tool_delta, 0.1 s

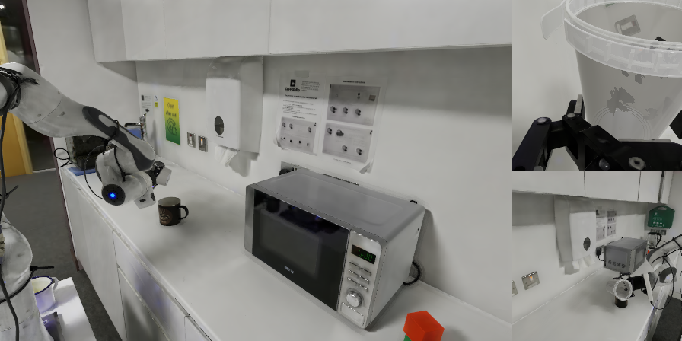R -389 395 1097, 7 15 99, 40 -91 11, 80. Camera 571, 1 31 95, 100 -4 0

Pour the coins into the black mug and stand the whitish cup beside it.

R523484514510494529460
